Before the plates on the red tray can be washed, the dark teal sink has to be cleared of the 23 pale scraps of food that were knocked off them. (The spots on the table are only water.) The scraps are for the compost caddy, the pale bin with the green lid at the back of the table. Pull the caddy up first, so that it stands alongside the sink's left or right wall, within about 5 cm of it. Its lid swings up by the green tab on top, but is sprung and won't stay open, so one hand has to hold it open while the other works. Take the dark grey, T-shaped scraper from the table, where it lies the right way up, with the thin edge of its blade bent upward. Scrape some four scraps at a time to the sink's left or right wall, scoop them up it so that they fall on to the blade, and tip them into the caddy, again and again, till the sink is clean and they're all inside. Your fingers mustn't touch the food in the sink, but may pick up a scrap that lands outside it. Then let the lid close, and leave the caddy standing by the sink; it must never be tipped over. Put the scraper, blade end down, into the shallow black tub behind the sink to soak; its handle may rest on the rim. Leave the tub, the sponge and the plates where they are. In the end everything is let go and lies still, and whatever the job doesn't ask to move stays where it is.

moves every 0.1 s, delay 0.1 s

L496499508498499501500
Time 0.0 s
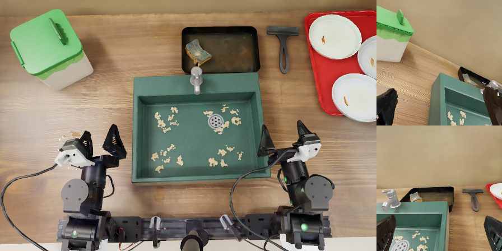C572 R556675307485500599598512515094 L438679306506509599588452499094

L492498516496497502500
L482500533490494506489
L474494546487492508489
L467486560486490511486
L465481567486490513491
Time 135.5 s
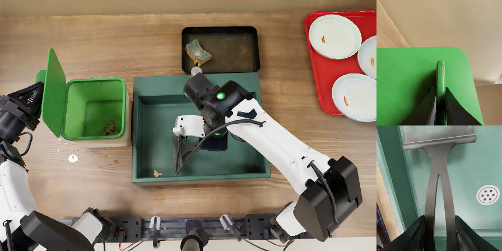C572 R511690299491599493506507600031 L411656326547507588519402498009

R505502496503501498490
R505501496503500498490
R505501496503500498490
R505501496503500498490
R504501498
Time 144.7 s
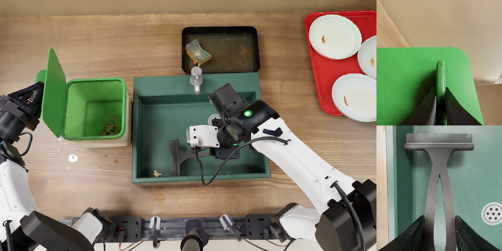C572 R512694296470595496493503600032 L411656326547507588519402498009

R500491510507505486490
R500492510507503493490
R500492510507503497490
R498491509506502499490
R497491508505501500490
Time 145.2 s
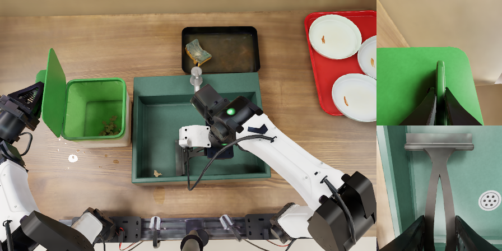C572 R513692296485599499497501600032 L411656326547507588519402498009

R496491507505500500490
R497493505504500500490
R499496503
R500497502
R500498501
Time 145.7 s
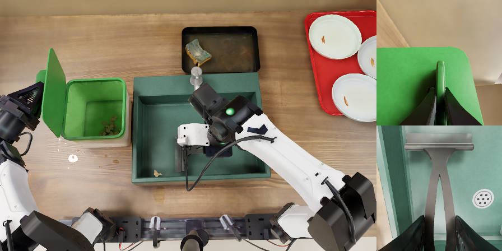C572 R512691298486599502497497600032 L411656326547507588519402498009

R499498500
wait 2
R496503499
R492507499
R489512497
R487518496
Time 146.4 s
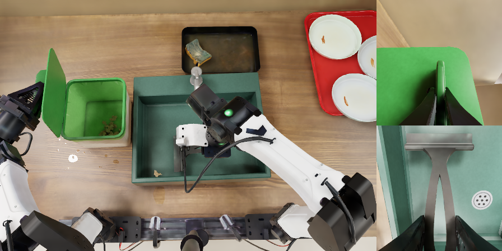C572 R511690298485599504496496600032 L411656326547507588519402498009

R490522493497500498490
R495526490495500497490
R500523491495500496490
R503518493496500497490
R504514494496500497490
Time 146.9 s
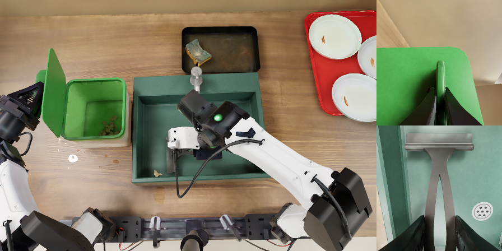C572 R506693297484599504496495600032 L411656326547507588519402498009

R504514495497500498490
R504513495497500498490
R504513495497500497490
R503510495497500498490
R502507497
R501504498
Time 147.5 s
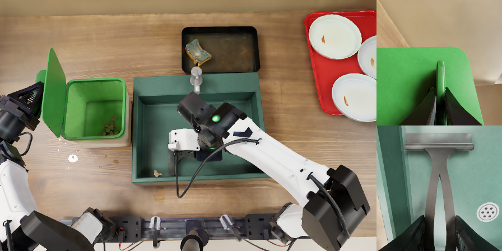C572 R506696296486599502496497600032 L411656326547507588519402498009

R501503498
R502503498
R502503499
R501502499
R501501499
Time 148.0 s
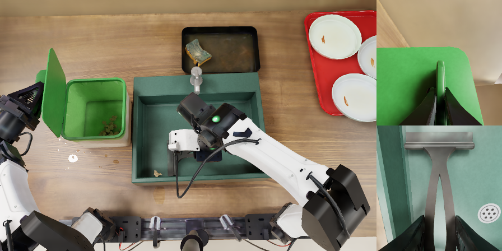C572 R506696296486599502496498600032 L411656326547507588519402498009

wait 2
R496501499499501499490
R492501499
R485501499
R479499499
R473496499
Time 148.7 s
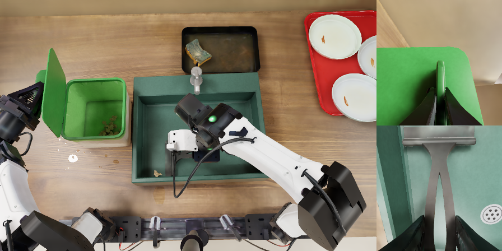C572 R505698295487599501498499600032 L411656326547507588519402498009

R471495500
R470493501
R471492502502501502490
R471491502502501503490
R472491502502501503490
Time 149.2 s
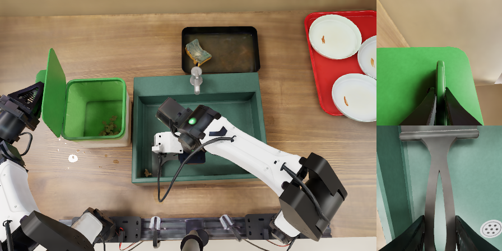C572 R496699294489599500497499600031 L411656326547507588519402498009

R473488502501500503490
R475486502501500503490
R476483503502500503490
R474482503502500505490
R476484503502499506490
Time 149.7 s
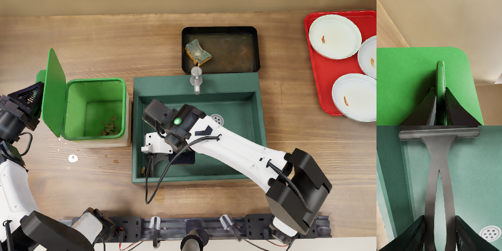C572 R491699294492600500498500600031 L411656326547507588519402498009

R478485503502499507490
R478481503502499509490
R477477502501498510490
R478475503501499516490
R482476504500499520490
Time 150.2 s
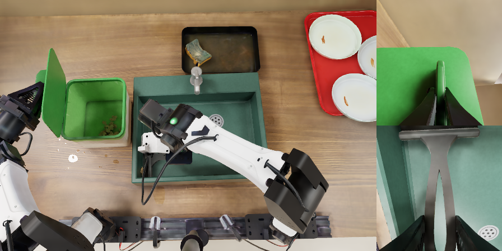C572 R490697294492600500498499600031 L411656326547507588519402498009

R488479504499499527490
R491479505498499532490
R493477504497499537490
R494477503495498539490
R501472504491499539490
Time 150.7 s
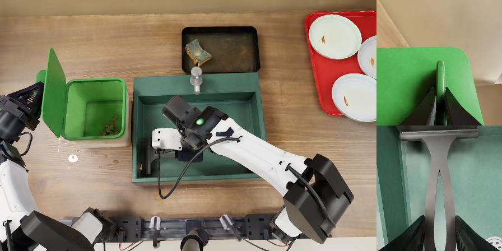C572 R493701296469595499501501600031 L411656326547507588519402498009

R506467505489498538490
R507456513492497532490
R506449520496497526490
R498447524502496520490
R490446532508496517490
